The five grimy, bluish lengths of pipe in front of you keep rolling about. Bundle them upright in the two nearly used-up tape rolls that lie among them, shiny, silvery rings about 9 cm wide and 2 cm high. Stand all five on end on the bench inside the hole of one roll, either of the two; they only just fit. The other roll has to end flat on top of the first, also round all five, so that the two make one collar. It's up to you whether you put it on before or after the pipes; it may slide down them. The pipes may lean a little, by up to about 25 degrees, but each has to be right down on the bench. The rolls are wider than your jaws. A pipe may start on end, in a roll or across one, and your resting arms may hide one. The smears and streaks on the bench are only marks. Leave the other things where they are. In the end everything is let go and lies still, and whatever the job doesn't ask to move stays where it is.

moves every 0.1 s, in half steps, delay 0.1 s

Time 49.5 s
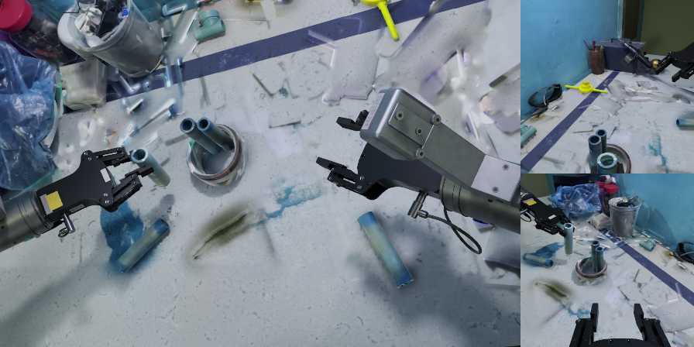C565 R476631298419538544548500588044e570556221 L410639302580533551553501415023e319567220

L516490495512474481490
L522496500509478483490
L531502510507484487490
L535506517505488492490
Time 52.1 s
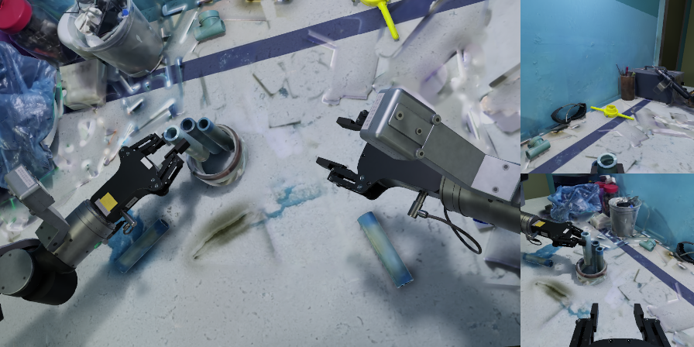C565 R476631298419538544548500588044e570556221 L420642311569514571572499431023e325581230

L500516498
L500514498
L500514498
L500516498
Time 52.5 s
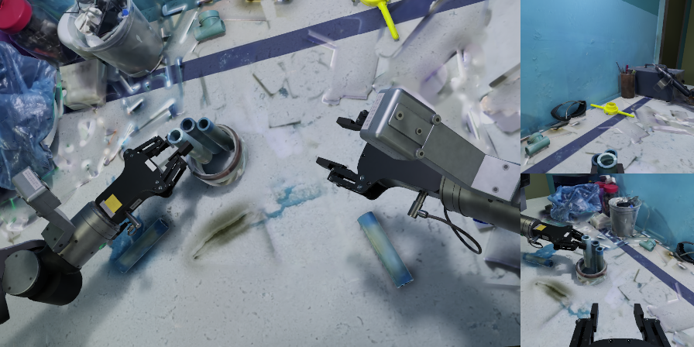C565 R476631298419538544548500588044e570556221 L420645311569514571572499431023e326583231

L498516500
L498516498
L498514498
L496516498
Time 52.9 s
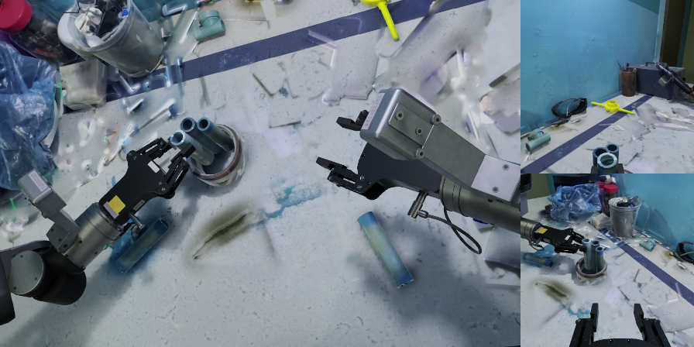C565 R476631298419538544548500588044e570556221 L420647311569514571572499431023e327584232

L496514500
L498514500
L500512498
L500508498
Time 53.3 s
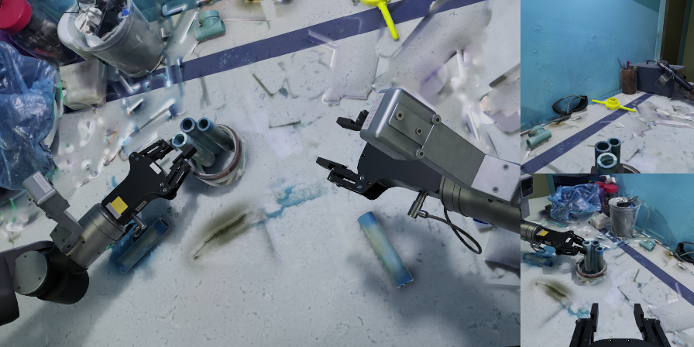C565 R476631298419538544548500588044e570556221 L419650311569514571572499431023e328585232

L500504498
L500504498
L500504498
L500504496
L500504496
L500504498
hold
hold
L500500500
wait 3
L500500500500500500514
L500500500500500500507
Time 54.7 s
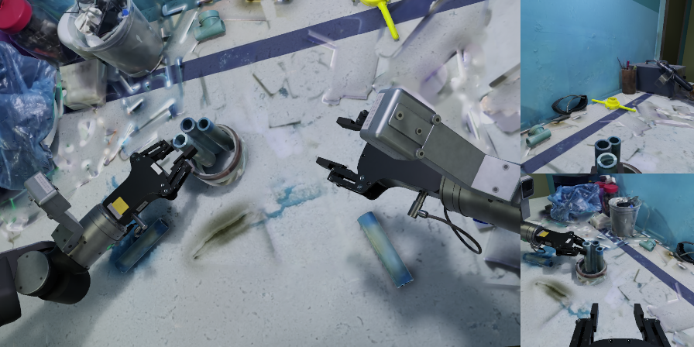C565 R476631298419538544548500588044e570556221 L419650311569514571572499431023e328585232

L500500500500500500505
L500496502
L500496502
L500496502
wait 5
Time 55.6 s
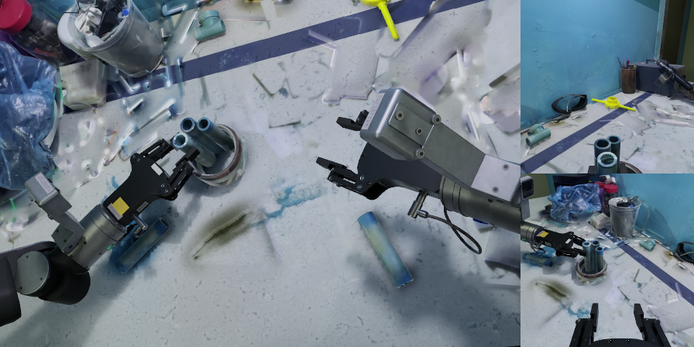C565 R476631298419538544548500588044e570556221 L419650311569514571572499430030e328585232

L489492489
L478486476
L470484468498500504500
L471486466493500508500
L476490472485500515500
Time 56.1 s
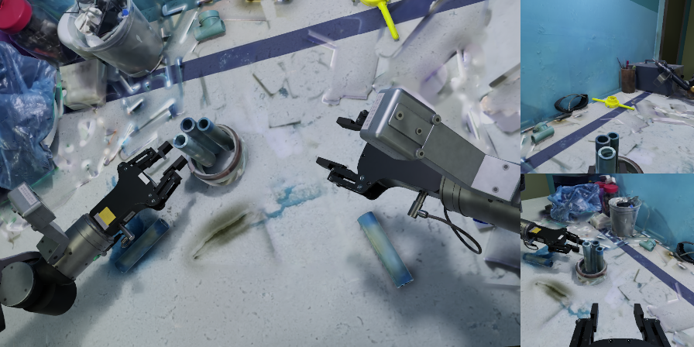C565 R476631298419538544548500588044e570556221 L415648307569516571572500431030e325581228

L482494477480502521500
L487494481476502522500
L487496483474502524500
L491494483474504526500
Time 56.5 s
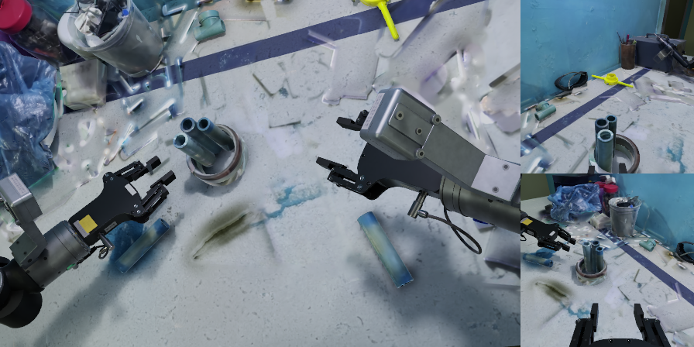C565 R476631298419538544548500588044e570556221 L411649301565537566572499430030e320572221

L491494487476502526500
L493492489476502526505
L493492487476504526505
L493492487476504526505
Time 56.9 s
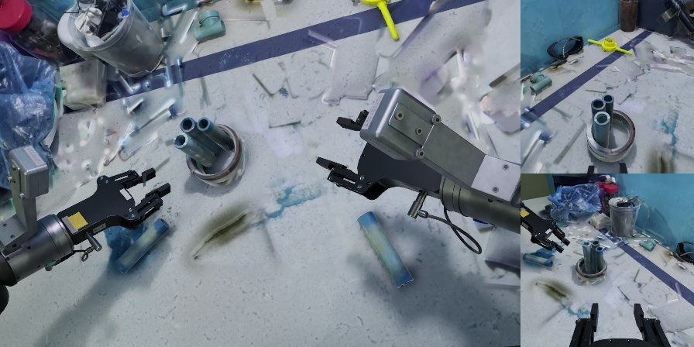C565 R476631298419538544548500588044e570556221 L408650297556562555571499429032e318567219

L493494487476502526500
L495492490476504526500
L495492490476506526500
L495492492478504528500e513510543
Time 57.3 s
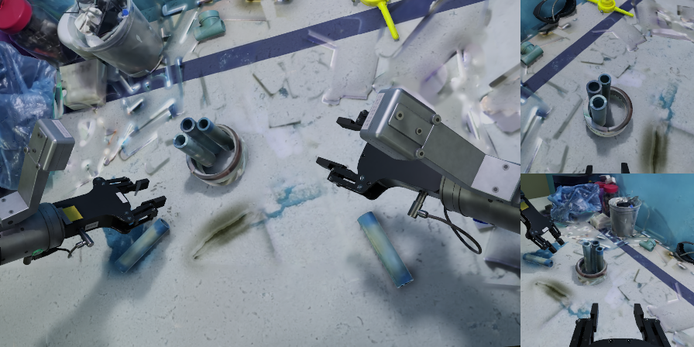C565 R476631298419538544548500588044e570556221 L406651293542582539570498428035e319565223

L495494490478504528500e516512551
L499498486476504526505
L493500489476504526505
L493498491476504526505
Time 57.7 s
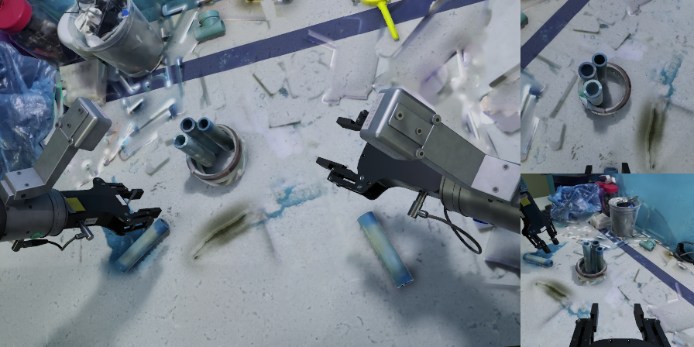C565 R476631298419538544548500588044e570556221 L404651289525594522569499427038e323566233

L491498491476504528500
L492498493480504527500e542466577
L494498496482504525500e544450574
L488498499486504521500
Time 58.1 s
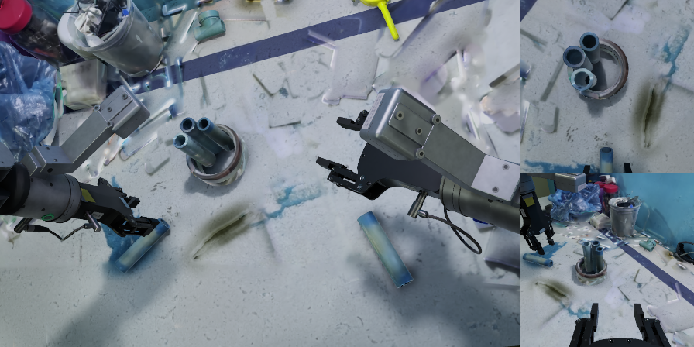C565 R476631298419538544548500588044e570556221 L402651286507600504568498426041e330563247

L488500499486504521500
L489502491482502523500e554442558
L490500495484502521500e556436556
L490496505495502512500
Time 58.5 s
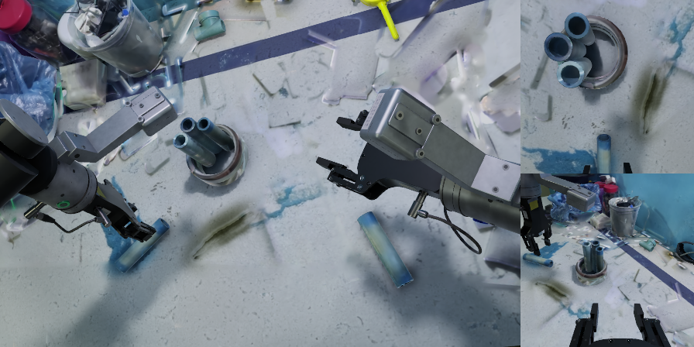C565 R476631298419538544548500588044e570556221 L401652283493599492567498425041e338555258

L494498506
hold
hold
hold
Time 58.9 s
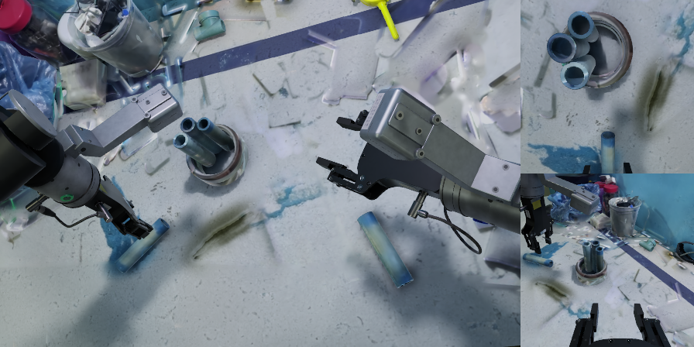C565 R476631298419538544548500588044e570556221 L400651284490599491566500425041e341552261

L496514498
L496530496
L497544490e513504511
L497546490498496500500e517498515
L492530497
